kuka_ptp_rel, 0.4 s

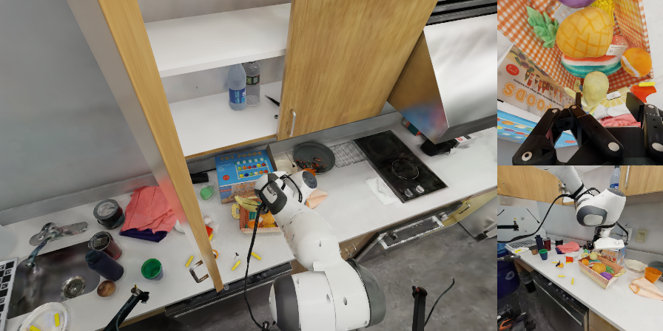R joints 2 17 -6 -117 46 141 -92, 652 21 182, 29 41 -87, -81 58 0, 64. Camera 91 159 1174, 62 -9 -78, -15 -99 0

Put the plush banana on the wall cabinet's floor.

PTP_REL {A1 0.30, A2 1.60, A3 0.93, A4 -0.01, A5 1.56, A6 2.19, A7 -0.19}
GRIP(63.5)
